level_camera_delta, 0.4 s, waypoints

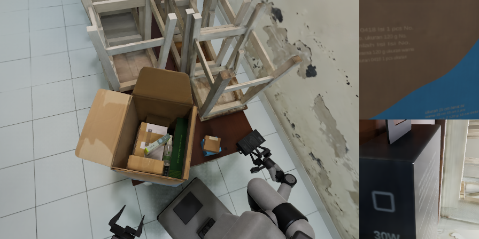R 534 1032 251, -58 24 78, -14 -97 19, 88. L -112 891 -69, 43 -10 90, 90 -1 -43, 89. Base. Camera 1068, 9 92 38, 100 -9 0

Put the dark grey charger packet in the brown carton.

R499499501500501500439 L500500500 B500500500
